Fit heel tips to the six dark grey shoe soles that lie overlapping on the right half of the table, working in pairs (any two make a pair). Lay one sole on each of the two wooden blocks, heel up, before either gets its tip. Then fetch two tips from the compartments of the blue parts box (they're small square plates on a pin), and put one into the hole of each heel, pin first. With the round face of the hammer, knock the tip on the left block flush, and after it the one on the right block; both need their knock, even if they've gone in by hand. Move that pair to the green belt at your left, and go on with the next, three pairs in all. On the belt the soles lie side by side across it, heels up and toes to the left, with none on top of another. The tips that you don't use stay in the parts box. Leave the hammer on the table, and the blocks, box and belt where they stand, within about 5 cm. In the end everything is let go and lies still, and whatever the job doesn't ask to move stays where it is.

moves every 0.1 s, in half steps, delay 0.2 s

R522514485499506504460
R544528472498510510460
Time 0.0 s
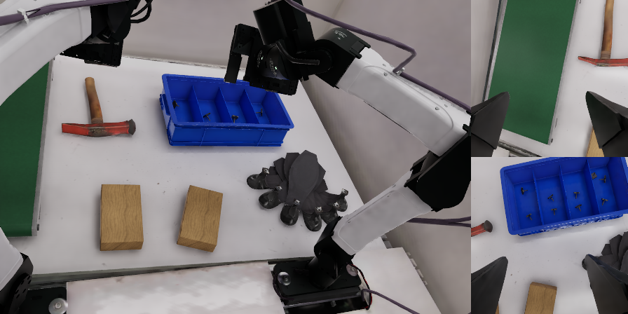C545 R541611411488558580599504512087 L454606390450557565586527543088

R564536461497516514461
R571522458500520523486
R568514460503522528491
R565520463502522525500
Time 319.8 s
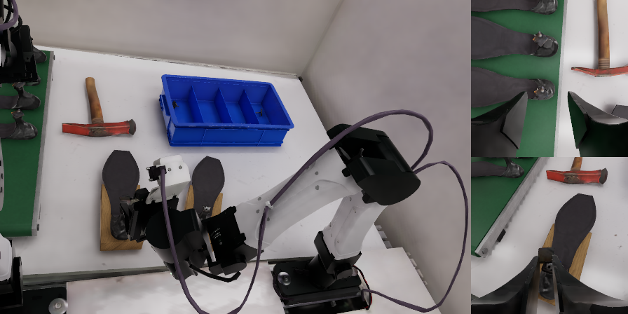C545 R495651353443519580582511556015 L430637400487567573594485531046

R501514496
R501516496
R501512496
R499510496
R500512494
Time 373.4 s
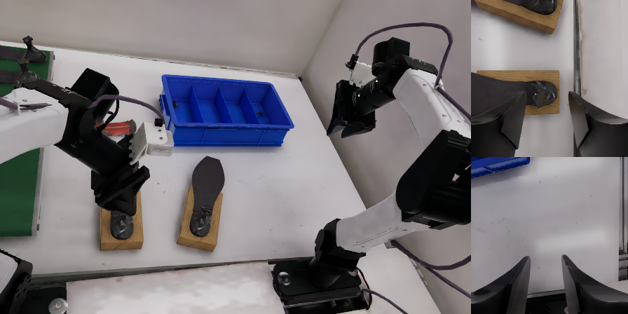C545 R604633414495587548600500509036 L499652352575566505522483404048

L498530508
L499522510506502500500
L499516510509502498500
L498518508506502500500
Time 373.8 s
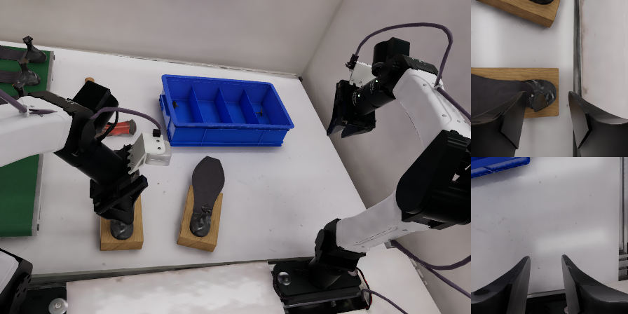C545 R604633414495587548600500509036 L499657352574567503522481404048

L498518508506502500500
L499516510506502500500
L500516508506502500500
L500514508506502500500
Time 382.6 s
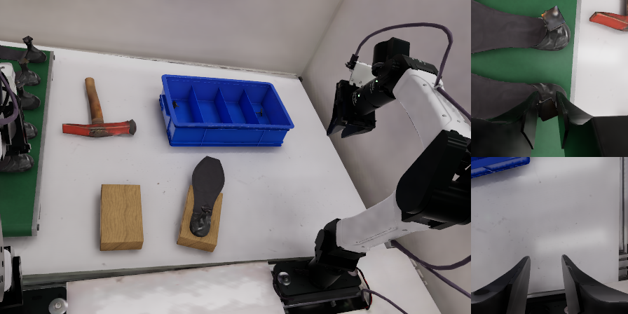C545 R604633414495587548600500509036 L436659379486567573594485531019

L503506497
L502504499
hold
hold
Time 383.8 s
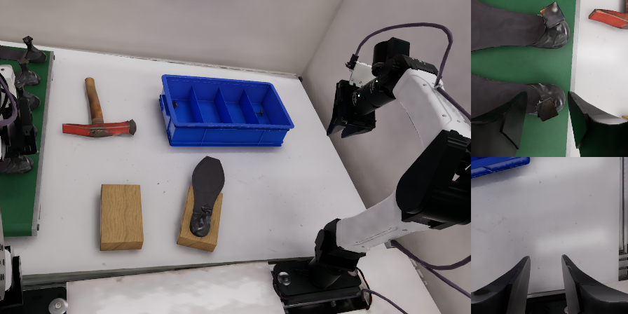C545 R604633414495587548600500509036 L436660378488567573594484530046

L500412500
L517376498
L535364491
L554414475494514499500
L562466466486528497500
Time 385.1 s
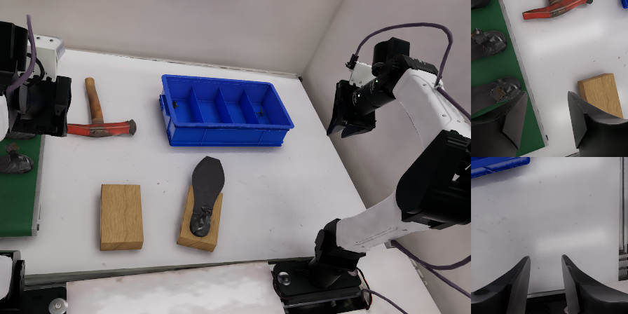C545 R604633414495587548600500509036 L458638376518566573598485489046

L596502473496554499500
L595502475498554500500
L595502475498554500500
L595498477498552500500
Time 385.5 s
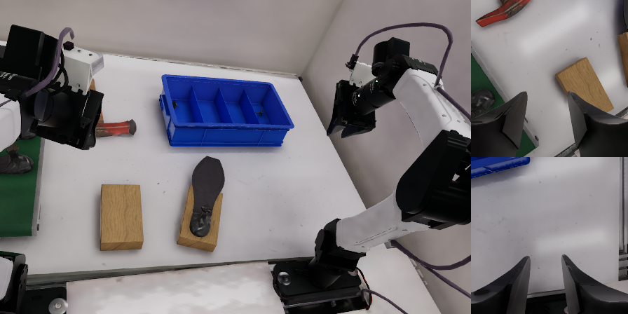C545 R604633414495587548600500509036 L472639374536567565592485464046

L595496477498552500500
L594494479500552498500
L592494478500554498500
L592494478500554498500
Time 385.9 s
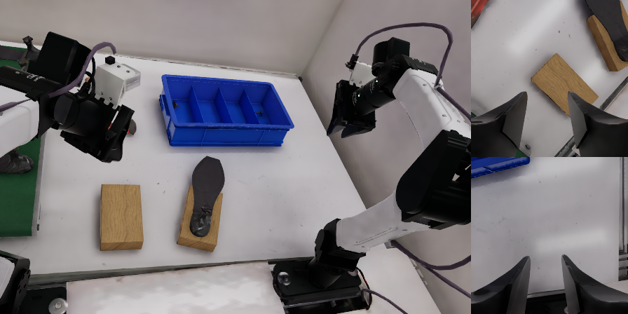C545 R604633414495587548600500509036 L486640371551568553580485442046

L596490481500554498500
L596490479502554499500
L597490477503554497500
L593492476503554497500
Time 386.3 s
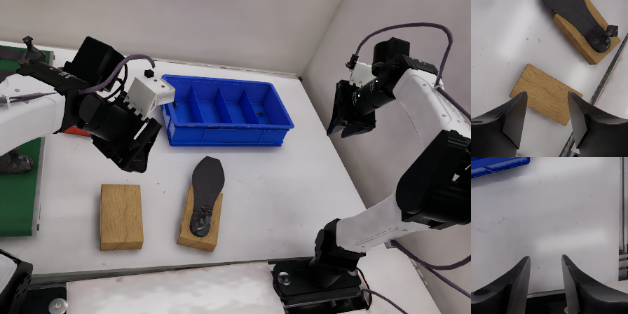C545 R604633414495587548600500509036 L499641369563568537563484424046

L593492476501554496500
L595492477501554496500
L595492475501556496500
L592494470501556496500
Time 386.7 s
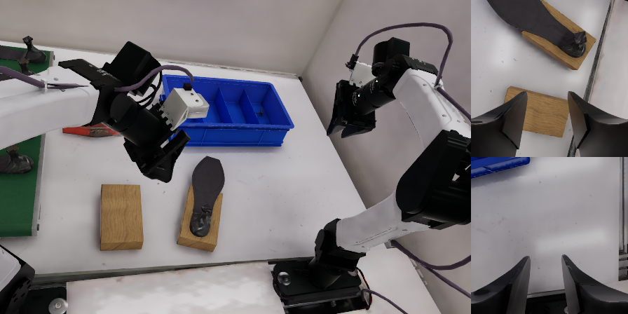C545 R604633414495587548600500509036 L513641367570568521542485410046

L587496467499556498500
L582498463496556499500
L568502462496558499500
L556506461494558500500
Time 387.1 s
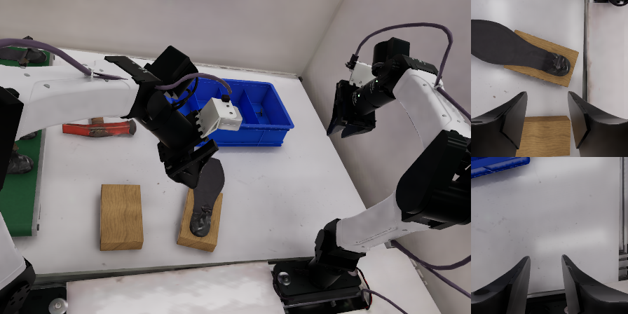C545 R604633414495587548600500509036 L529641366574567501514486402046

L539520460494544500500
L526528461492530500500
L519532459492518500500
L515530465492512500500
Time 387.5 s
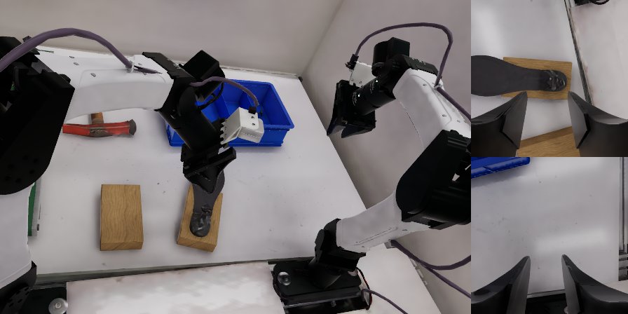C545 R604633414495587548600500509036 L535643366573567489497487401046

L514532469492508500500
L516530471492508500500
L515528473492506500500
L515526475492506500500
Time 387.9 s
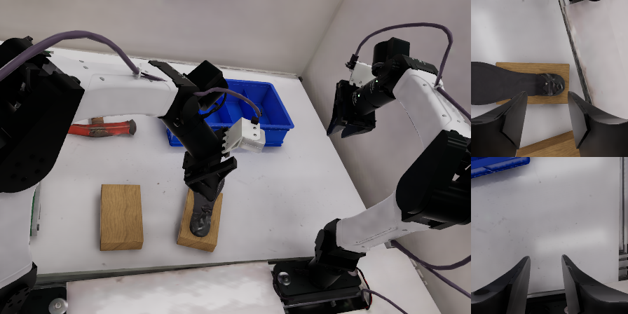C545 R604633414495587548600500509036 L536647364573567487495487401046

L513528474491504502500
L511524474491504502500
L509520473489504501500
L506514475489504501500
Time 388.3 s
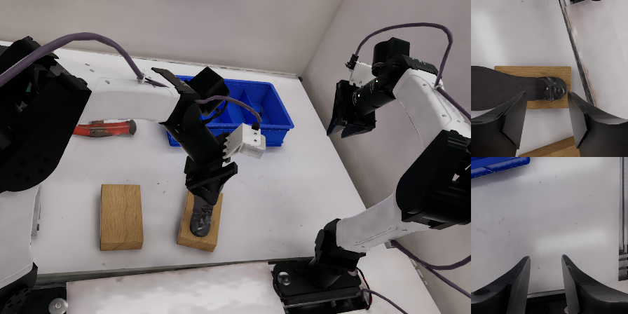C545 R604633414495587548600500509036 L537649364573567487493488401046

L504512476489502501500
L503512474489502501500
L503510474489502501500
L502508476489502501500
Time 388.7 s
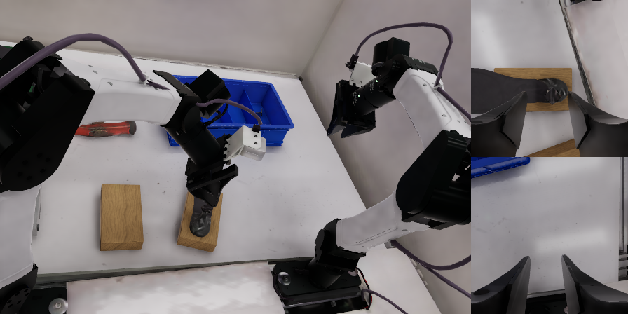C545 R604633414495587548600500509036 L538650364573567486493488401046

L503502482493502502500
L501502490
L498504493
L497502495
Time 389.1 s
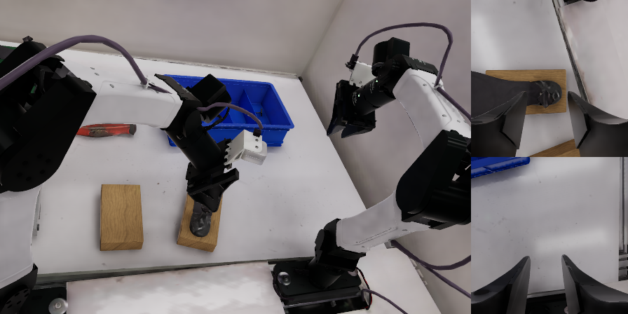C545 R604633414495587548600500509036 L539651361573567484492485401046

L497502497
hold
hold
hold
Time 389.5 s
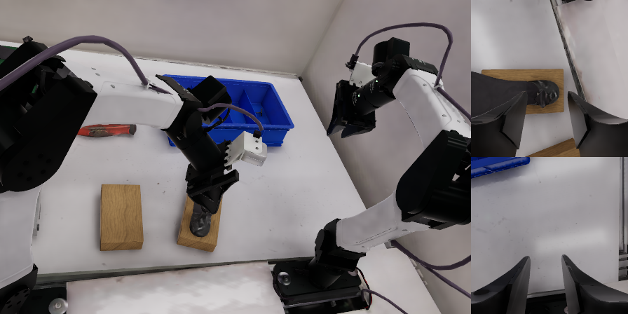C545 R604633414495587548600500509036 L538651361572567483492484402046

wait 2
L500516502
L500532502
L500542502
L501538504
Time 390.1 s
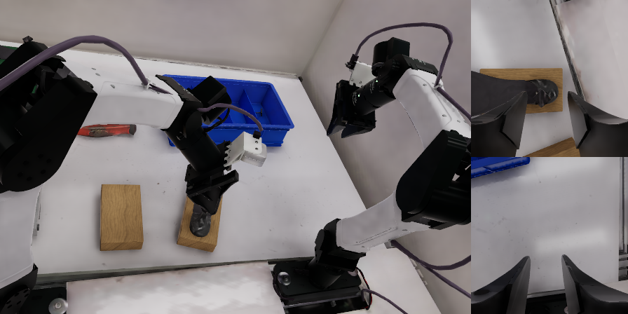C545 R604633414495587548600500509036 L538653360571568482492482402046

L504528507505500495500
L505520512506500493500
L506520510505500495500
L506518510505500495500
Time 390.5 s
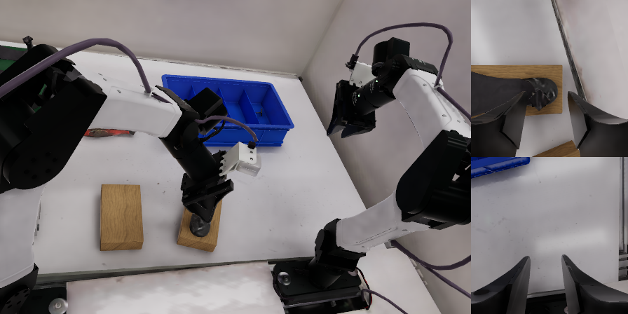C545 R604633414495587548600500509036 L537658359571568482492481402046

L506518510505500495500
L504518509505500495500
L504518509505500495500
L504512509
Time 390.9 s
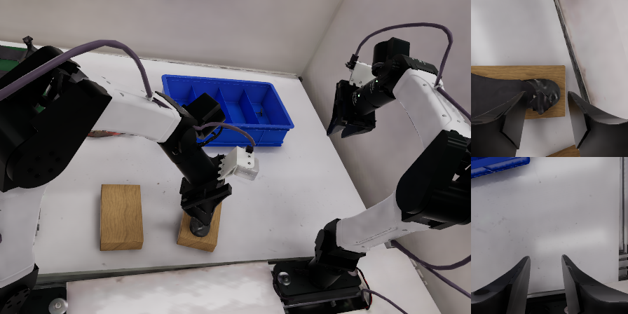C545 R604633414495587548600500509036 L537661360571568482492482402046

L504506509
L504500509
L502500507
L502500507
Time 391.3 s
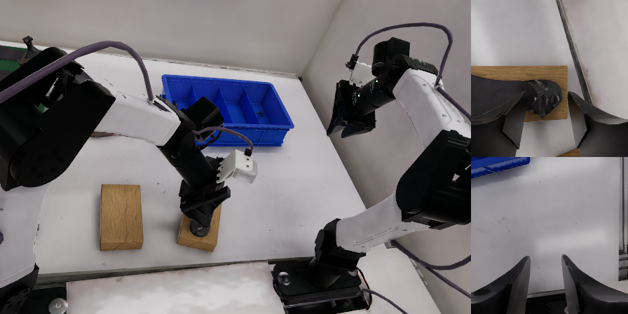C545 R604633414495587548600500509036 L538662360571568482492482402046

L502502507
L500500506
L501500504
hold
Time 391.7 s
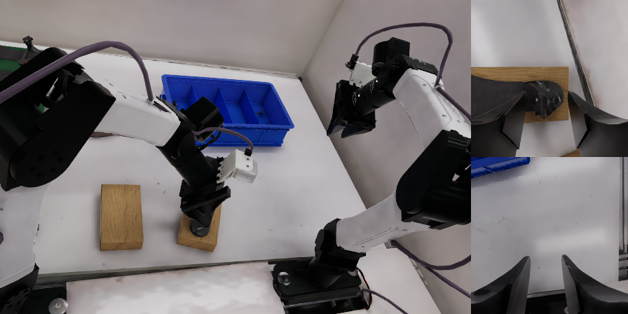C545 R604633414495587548600500509036 L538663360572567483492483402046

hold
L500500502500500500460
L498500500500500500460
L498500500500500500467
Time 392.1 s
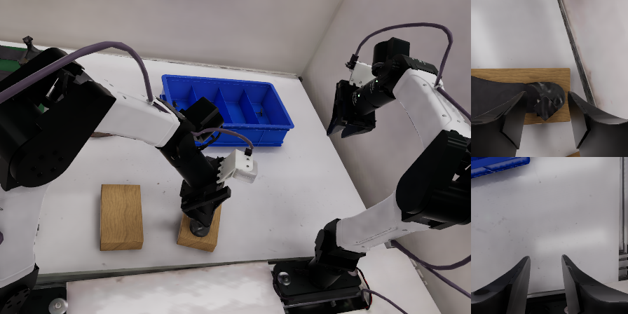C545 R604633414495587548600500509036 L538663360572567483492484402034

L498500500500500502480
L498500500500502502480
L500500500500502500480
L498472500
L498444500
L496398499
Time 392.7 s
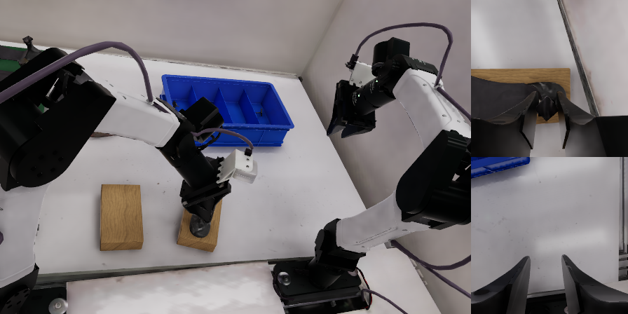C545 R604633414495587548600500509036 L538663360572567483492484402021

L496356501
L469356498503494497490
L440376491503486497490
L425424487500470500490
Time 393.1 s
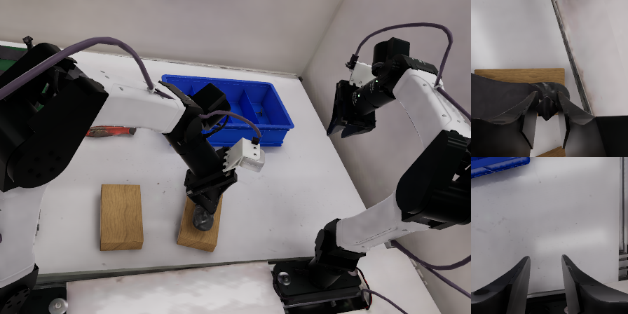C545 R604633414495587548600500509036 L539649361572567483492484402021

L430456490498458501490
L432482491495448503490
L433490503499442504490
L425486518504436501490
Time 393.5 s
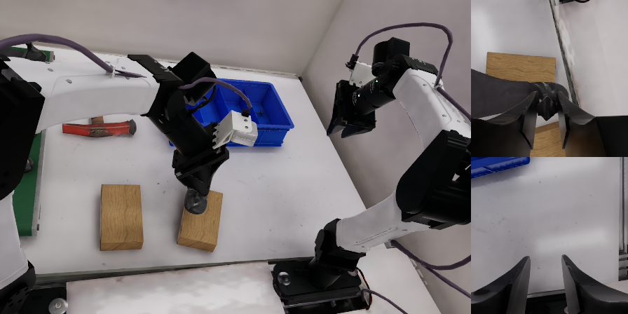C545 R604633414495587548600500509036 L528640357574566491504482402021

L419482525508434500490
L416480528510432501490
L414482528510432501490
L414486528508432502490
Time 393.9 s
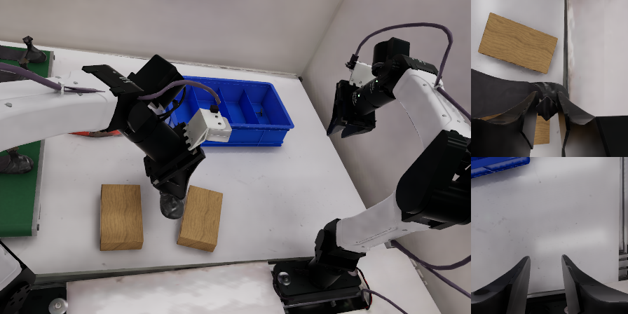C545 R604633414495587548600500509036 L514640356573567513534481408021

L411488527506432501490
L409490524506434501490
L406492521506434501490
L403496514503434503490
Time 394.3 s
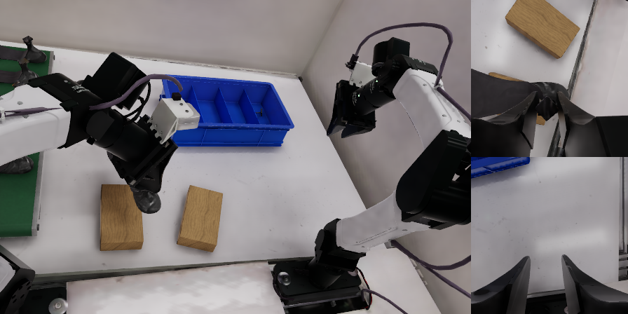C545 R604633414495587548600500509036 L503639357568567531555482419021

L402496512501434504490
L401500510501434504490
L399500509501434504490
L397504507499434504490
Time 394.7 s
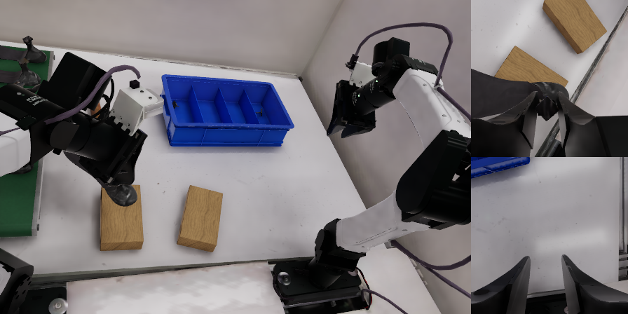C545 R604633414495587548600500509036 L490638358557566550576483437021

L398502505499434504490
L398502505499434504490
L398502503499436504490
L399502501499436504490
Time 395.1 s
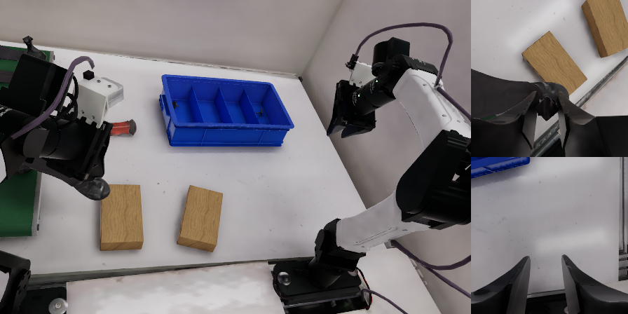C545 R604633414495587548600500509036 L476638358540566564591483461021

L399502501499436504490
L401502499499438506490
L402500497499438506490
L412502498501438504490
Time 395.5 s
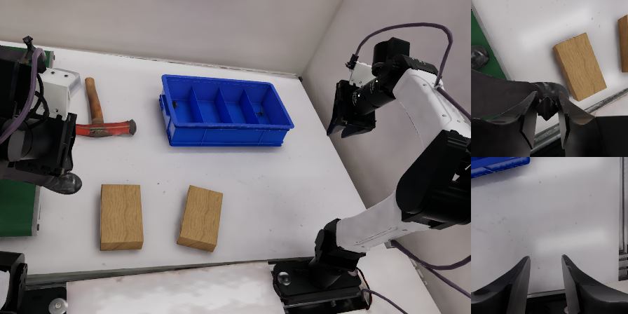C545 R604633414495587548600500509036 L463638357520567572598482489021

L422502499501436504490
L424518499501442504490
L418526500503446505490
L427520504505456505490
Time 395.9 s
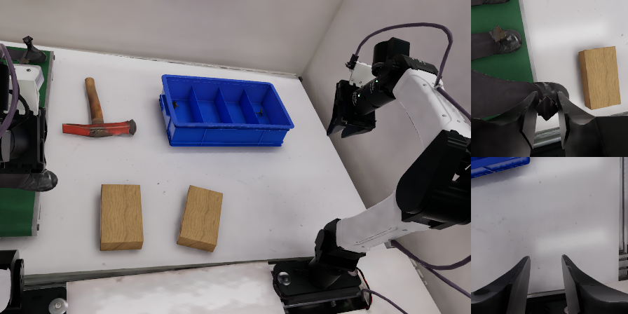C545 R604633414495587548600500509036 L453640356502568573598483513021

L444520508508470508490
L461518515510484509490
L467522516510488509490
L469518515510490509490
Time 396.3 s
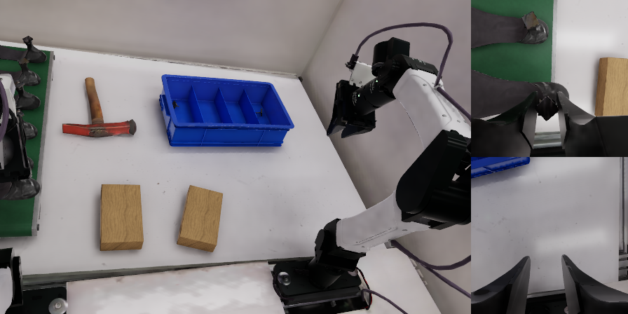C545 R604633414495587548600500509036 L447647354492570571594482528021

L475508518512494509490
L477502519514496510490
L477500519514496510490
L477498517512496509490
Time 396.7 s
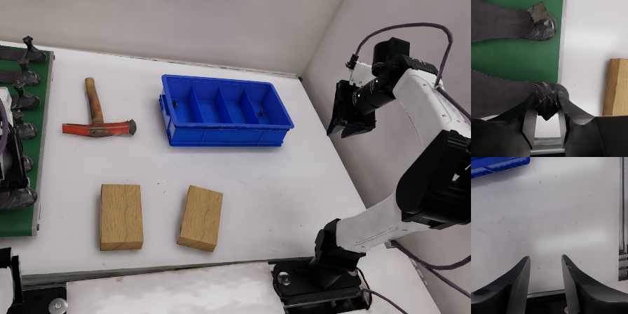C545 R604633414495587548600500509036 L445653354491571570594482531021

L477498517512496511490
L477498517512496511490
L480494515512496511490
L480490515510496509490
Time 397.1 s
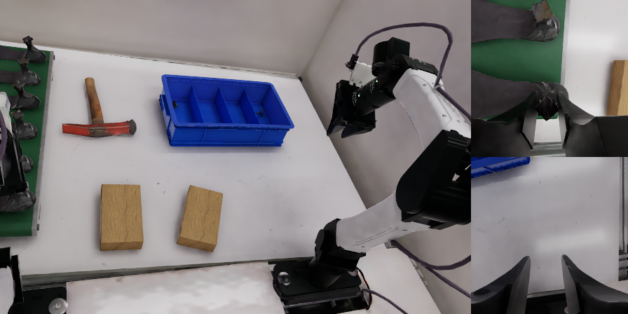C545 R604633414495587548600500509036 L444655354491570571594482530021

L480484515510496509490
L480484513510496509490
L482486514508496508490
L482486512508496508490
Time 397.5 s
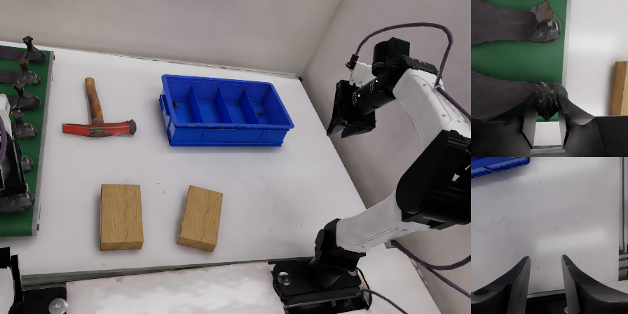C545 R604633414495587548600500509036 L444655355490569572594482530021

L485488511506496508490
L486490507504496507490
L489494503503496505490
L491496502
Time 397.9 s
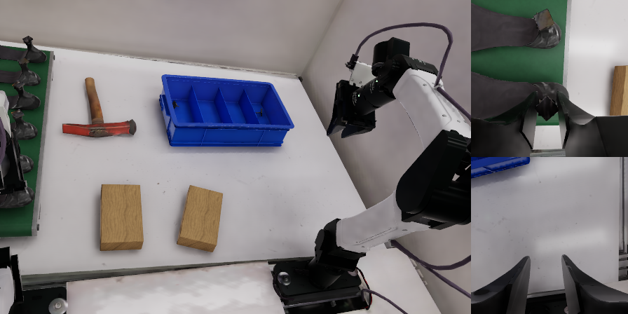C545 R604633414495587548600500509036 L443654356489567574594483530021

L494498500
hold
hold
hold
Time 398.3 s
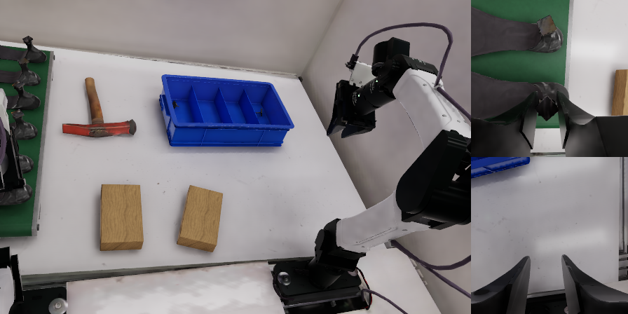C545 R604633414495587548600500509036 L442653356487566574594484531021

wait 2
L500510498500502500490
L501516496
L501522496500506500490
L501524496498506500490
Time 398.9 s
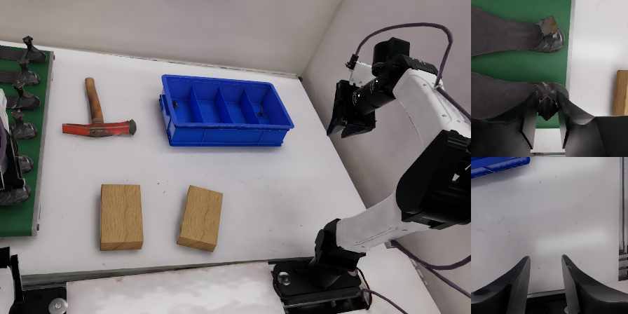C545 R604633414495587548600500509036 L441654356486566574594485531021

L502520499500508500490
L508518502502508499490
L510518502503508497490
L511514505503506497490
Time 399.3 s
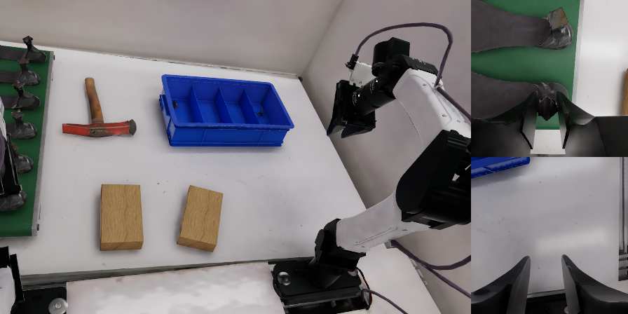C545 R604633414495587548600500509036 L440658355485567573594486531021

L509506504503506497490
L511504505501506496490
L512502503501506496490
L512502503501506496490
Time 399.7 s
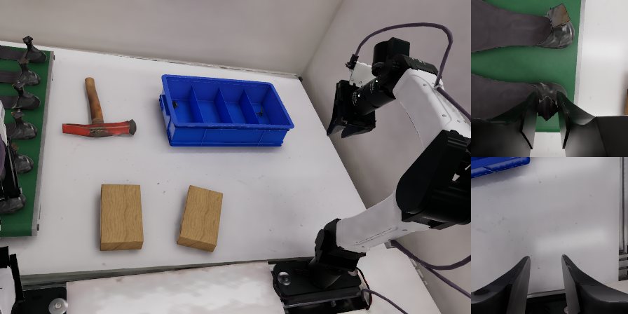C545 R604633414495587548600500509036 L440659355485566573594486531021

L512504503501506496490
L510504502501506496490
L508504502
L506502500
L504502501
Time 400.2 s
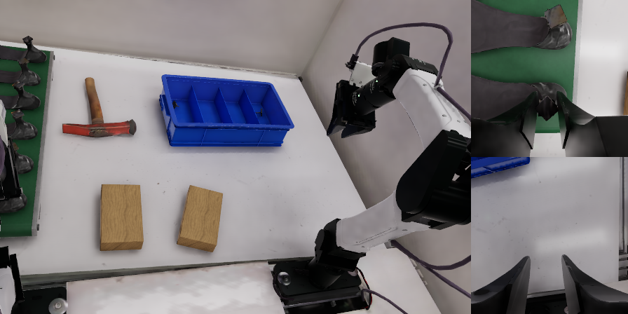C545 R604633414495587548600500509036 L441659356488566574594485529021

hold
L500502498498500500526
L500502498498500500526
L500500498500500500524
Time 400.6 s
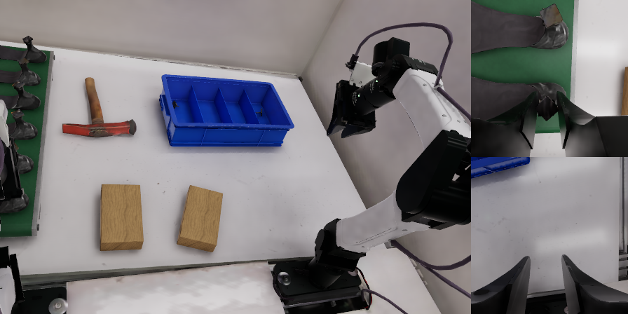C545 R604633414495587548600500509036 L442659356489566574595484528022

L500500498
L499500498
L499502498
hold
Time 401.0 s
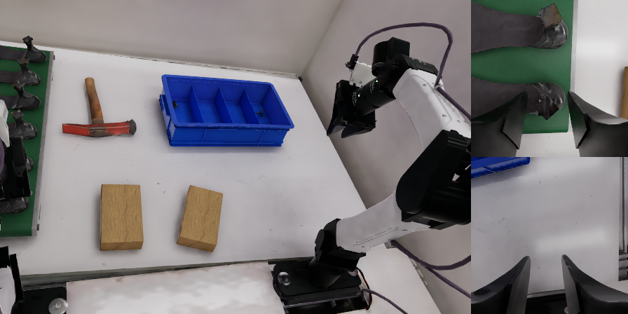C545 R604633414495587548600500509036 L442659356489566574595484528046

L499456498
L499412498
L498368500
L498348500
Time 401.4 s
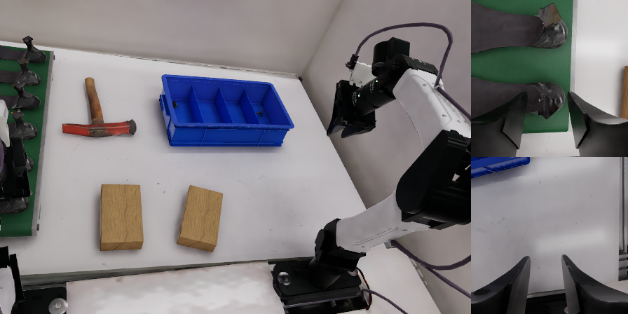C545 R604633414495587548600500509036 L442656356489566574595484528046

L505408489493498496500
L509466482487498495500
L510510478485498492500
L507514481487498495500
